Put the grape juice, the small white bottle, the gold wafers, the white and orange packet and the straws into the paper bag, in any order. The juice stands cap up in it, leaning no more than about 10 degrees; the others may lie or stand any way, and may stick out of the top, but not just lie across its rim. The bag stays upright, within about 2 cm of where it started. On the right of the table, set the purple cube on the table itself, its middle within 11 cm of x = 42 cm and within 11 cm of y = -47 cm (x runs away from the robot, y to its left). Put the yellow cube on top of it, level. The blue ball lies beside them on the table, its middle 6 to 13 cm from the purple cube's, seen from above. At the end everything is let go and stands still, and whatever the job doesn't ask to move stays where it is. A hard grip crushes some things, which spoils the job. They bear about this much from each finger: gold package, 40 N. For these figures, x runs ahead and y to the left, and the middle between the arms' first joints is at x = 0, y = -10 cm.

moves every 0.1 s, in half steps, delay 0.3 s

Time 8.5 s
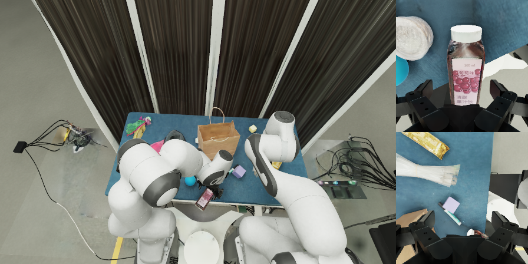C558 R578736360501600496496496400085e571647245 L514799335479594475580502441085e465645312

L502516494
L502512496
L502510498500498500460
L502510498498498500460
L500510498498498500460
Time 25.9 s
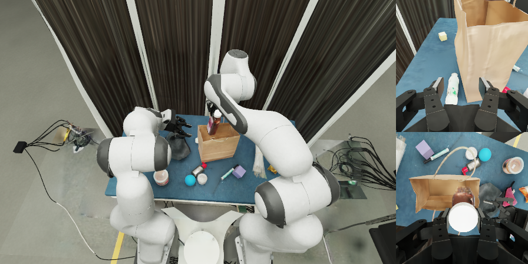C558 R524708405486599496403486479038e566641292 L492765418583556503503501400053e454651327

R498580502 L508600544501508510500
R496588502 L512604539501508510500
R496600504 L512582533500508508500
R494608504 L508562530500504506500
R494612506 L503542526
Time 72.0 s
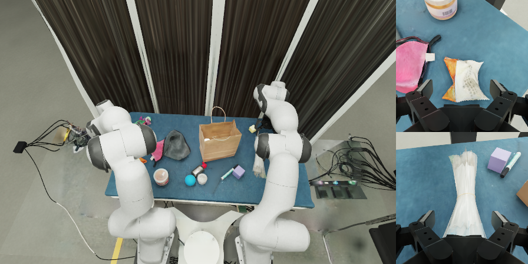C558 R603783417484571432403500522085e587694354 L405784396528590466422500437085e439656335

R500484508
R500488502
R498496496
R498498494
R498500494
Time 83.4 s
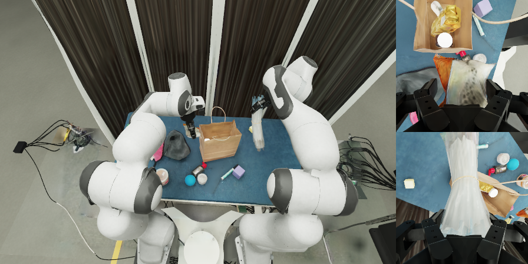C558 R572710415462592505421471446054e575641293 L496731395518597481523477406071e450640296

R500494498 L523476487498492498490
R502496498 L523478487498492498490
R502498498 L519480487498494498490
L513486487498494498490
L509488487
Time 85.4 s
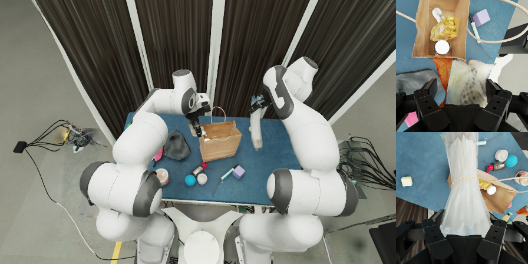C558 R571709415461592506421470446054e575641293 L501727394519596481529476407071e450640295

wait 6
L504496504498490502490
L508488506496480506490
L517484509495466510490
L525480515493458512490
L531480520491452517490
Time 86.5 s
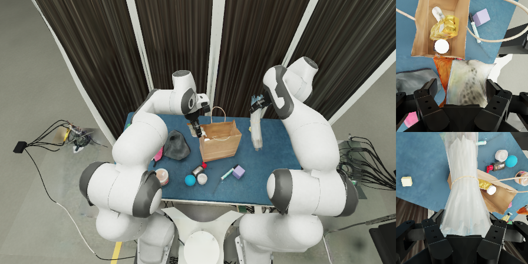C558 R571709415461592506421470446054e575641293 L501727394519596481533475409071e450640295

L535484524489452517490
L536492526487452519490
L536500530485452521490
L536508536485452521490
L536512538485452523490
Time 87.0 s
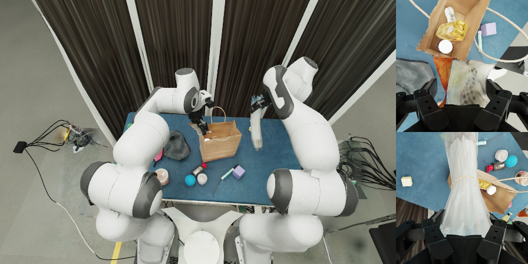C558 R571709415461592506421470446054e575641293 L506723394519597483563475427071e451640296

L534514540485452523490
L534516540485452525490
L532516540487452525490
L530516540487452525490
L530518538489452525490
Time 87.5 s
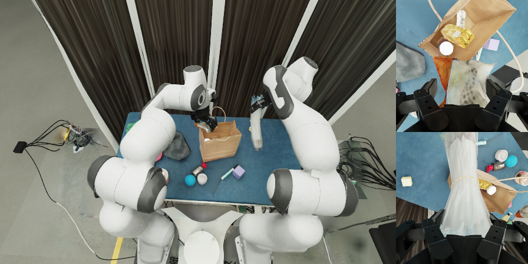C558 R571709415461592506421470446054e575641293 L513724397517597481586476454071e454641301

L528518538489452525490
L526520537489456525490
L524520535491460525490
L524522535491462523490
L522524533491462523490
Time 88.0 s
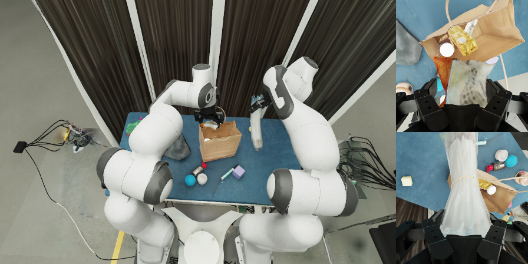C558 R571709415461592506422470446054e575641293 L518725400514597480597482483071e458642306

L520526533491462523490
L518528531493462522490
L514530529493466522490
L512532527493468520490
L505528524495478516490
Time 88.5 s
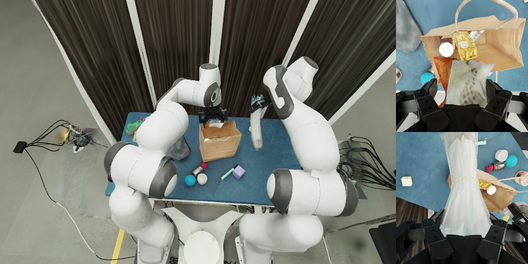C558 R571709415461592506422470446054e575641293 L522728403511597479599491510071e461644310

L501522524497490514490
L499518522499496512490
L499516522501500510490
L499542522500502508490
L499572522500502508490
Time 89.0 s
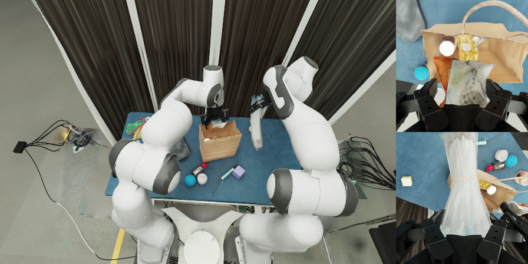C558 R571709415461592506422470446054e575641293 L524731403509597478597496524071e462645313

L499598520500502508490
L497614518498502508490
L497598514498504508490
L499574514500504508490
L499546514500506506490
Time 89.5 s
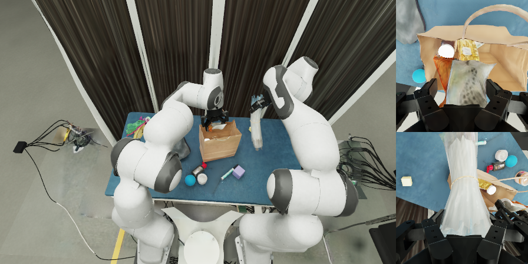C558 R571709415461592506422470446054e575641293 L524742404509597478596497526071e464646316

L499528514502506506490
L499518514502506506490
L497518514502506506490
L497518512500506506514
L497518512500506506514
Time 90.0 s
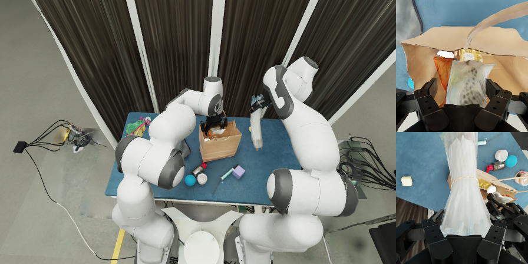C558 R571709415461592506422470446054e575641293 L524748404508597478596498527071e465647318

L497518512500506506514
L497518512500506506508
L499516512500506504500
L501512512
L501474518
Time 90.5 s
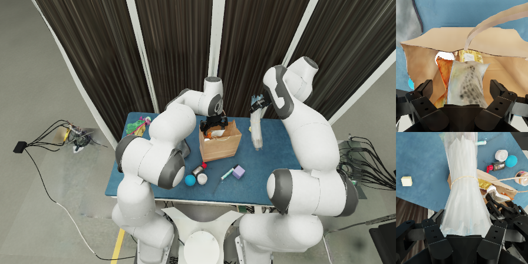C558 R571709415461592506422470446054e575641293 L523749405507597478597499526085e465648318

L499436522
L491390519
L481358513500504500500
L450374497500518500500
L423402478502530500500
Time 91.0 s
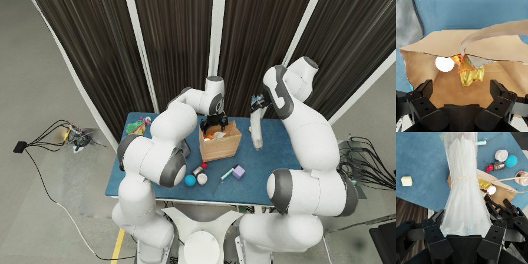C558 R571709415461592506422470446054e575641293 L524745407505597478597500524085e465648319

L424438470502528498500
L414464461500534498500
L405478451500540498500
L421486452500532498500
L415488445502536498500
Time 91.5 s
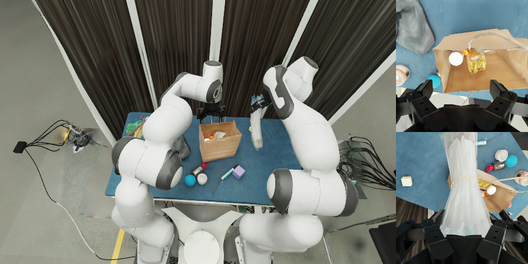C558 R571709415461592506422470446054e575641293 L516729409502598480600500509085e462646315

L410488439502540498500
L427488444502532498500
L426496436504534496500
L424504428506540496500
L438506437504532496500
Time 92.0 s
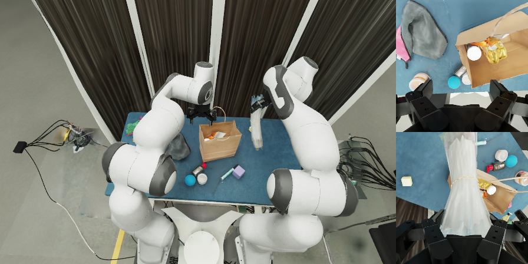C558 R571709415461592506422470446054e575641293 L503728404497598480599500484085e458643309

L438514427504534496500
L435520422506538496500
L446516431506532496500
L440520423506534496500
L437522419506536496500
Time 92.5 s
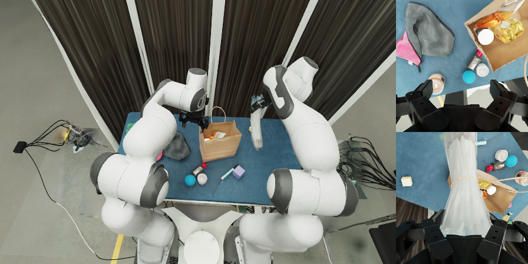C558 R571709415461592505422470446054e575641293 L494731396493598482593500462085e453641300

L444518429506532496500
L446518429506530494500
L450516435506528494500
L452514439506526496500
L457512442506522496500
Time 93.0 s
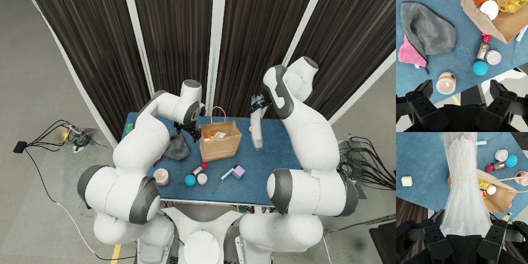C558 R571709415461592506422470446054e575641293 L486735387490598485582500443085e449640290

L467508452506516496500
L472506458504514496500
L474506461504512496500
L474506465504512496500
L474506465504510496500
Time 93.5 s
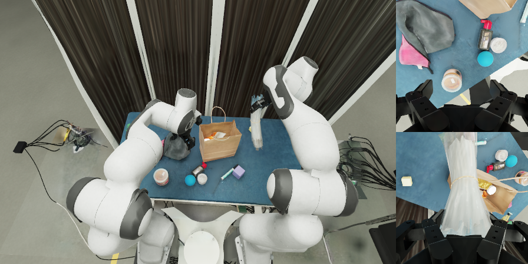C558 R571709415461592506422470446053e575641293 L480738381489599488574500432085e445640282

L474506465504510496500
L476504463504510496500
L478502467504508496500
L482500471504506496500
L487500475504502496500
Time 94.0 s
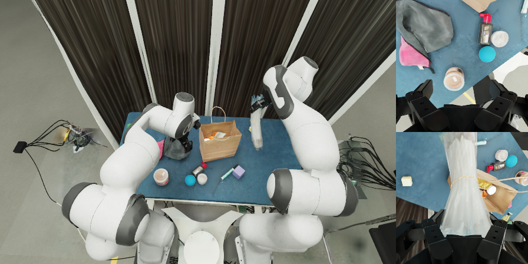C558 R571709415461592506422470446053e575641293 L478740379488599489569500427085e444640279

L487498477
L489498479
L489498479
L489498483
L493498486
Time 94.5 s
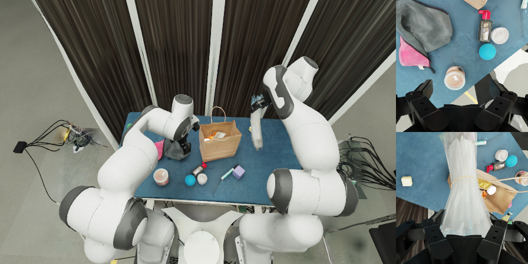C558 R571709415461592506422470446053e575641293 L477740377488599489567500426085e442641277

L496498492
hold
hold
L502502504
L502502504
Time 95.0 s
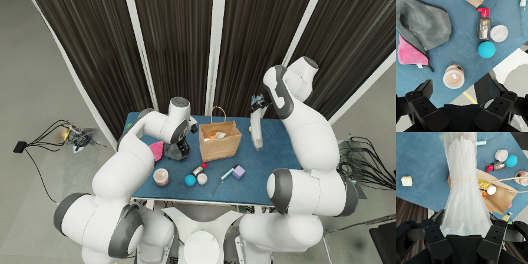C558 R571709415461592506422470446053e575641293 L475739374490599491567500426085e441641273

L502502504
L502502504
L502502504
L502502504
L502502504
L502502504
R496474500510496501490 L502502504
R490448501518492503490 L502502504
R466422498532486504490 L502502504
R441402491542482506490 L502500506
R417414481546482505490 L502498504
R400436470544482503490 L502498504
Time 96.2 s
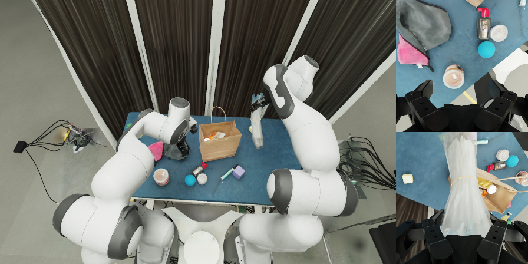C558 R571706416461592508424473441053e575641291 L475740374489599491567500426085e441641273

R408466463538486504490
R408492459536486502490
R410508459536488502490
R432512464530492502490
R432518462530492500490
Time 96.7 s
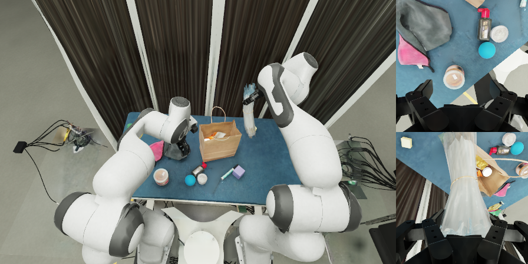C558 R556692416457587525433487427053e572640281 L475740375489599491567500426085e441641274

R432518462532492500490
R430520464534492500490
R430522460534492500490
R454520463524496501490
R478516467516498499490
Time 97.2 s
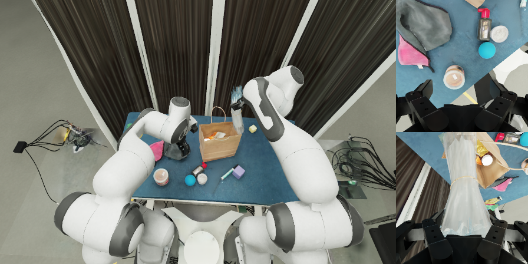C558 R540695413454581537440502420053e571640271 L475740375489599491567500426085e441641274

R499510474510502499490
R507506482508504502490
R507532484508504502490
R507560484508504502490
R511586483506504502490
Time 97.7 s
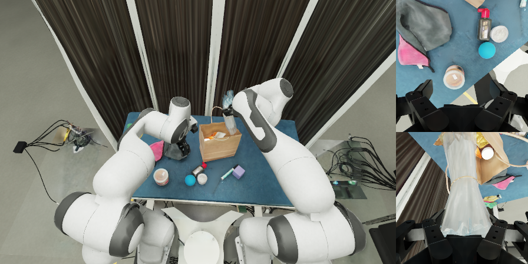C558 R535697411453579540442507419053e570640267 L475740375489599491567500426085e441641274

R513602485506504502490
R509580487
R508582494
R506584500
R506568502
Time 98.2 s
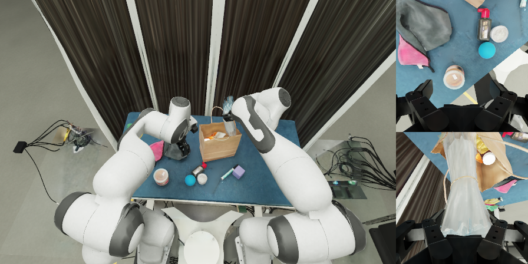C558 R536709410453578542442508419053e571640268 L475740375489599491567500426085e441641274

R506580502
R506586502
R506570502
R508580500
R508586498
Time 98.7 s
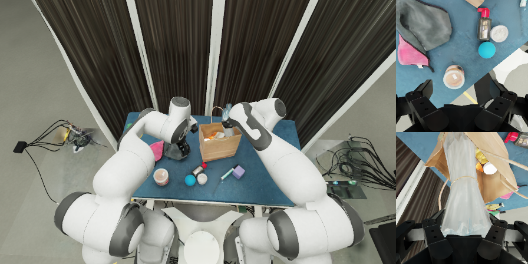C558 R536721410452577542442508419053e571640272 L475740375489599491567500426085e441641274

R508570498
R510578495
R508582494
R508572492
R507564490
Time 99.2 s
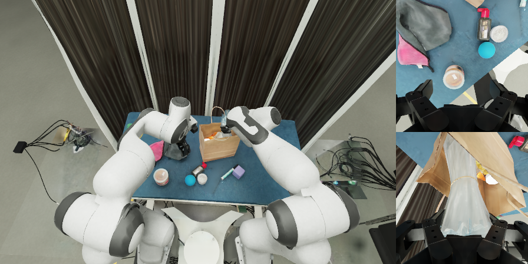C558 R536734411452577542442508419053e571640279 L475740375489599490567500426085e441641274

R505548490
R503534488
R503522488
R503518488
R505514488500504498529
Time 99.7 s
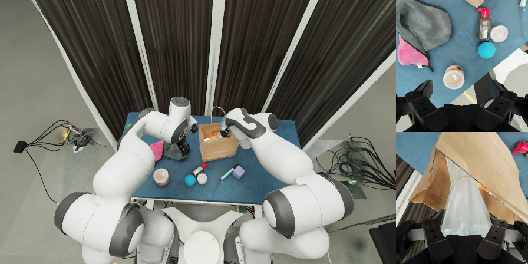C558 R536743411452577543442508419053e571640285 L475740375489599490567500426085e441641274

R505516490500504498529
R505516490500504498529
R507514490500504498523
R509514489500504498511
R509514489
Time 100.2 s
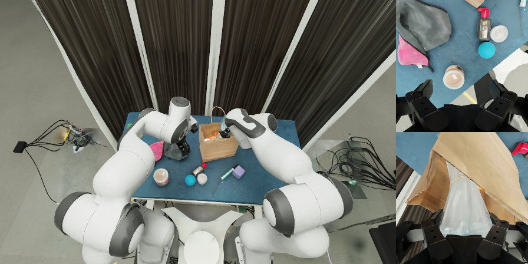C558 R536743411452577542442508419071e570640285 L475740375489599490567500426085e441641274

R515482489
R519446489
R546410493
R570382496
R592392493498502500500
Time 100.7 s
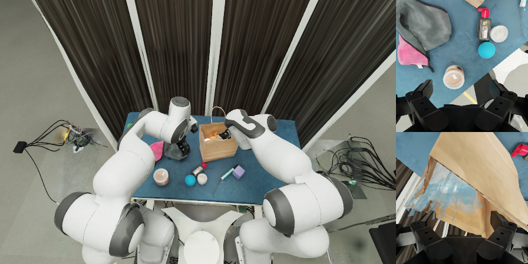C558 R537744411453577543441509419082e571640284 L475740375489599490567500426085e441641274

R606416490496504498500
R605446486492504494500
R601482482485504489500
R595504479479506485500
R595516477477506481500
